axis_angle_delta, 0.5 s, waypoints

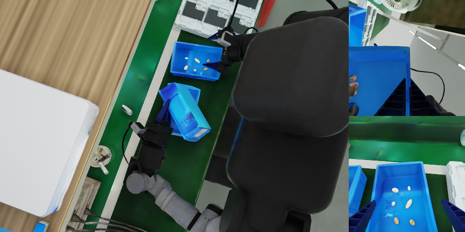R 216 -264 124, 81 13 -57, 15 -99 -2, 103. L 280 -15 210, 8 -99 13, 39 15 91, 7. Camera 204 133 1077, 5 -13 -99, -94 -34 0

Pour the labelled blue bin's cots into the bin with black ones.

left position: 1.8 -1.3 -2.0; rotation: -0.36 0.89 -0.29 22.1; gripper: 0.0
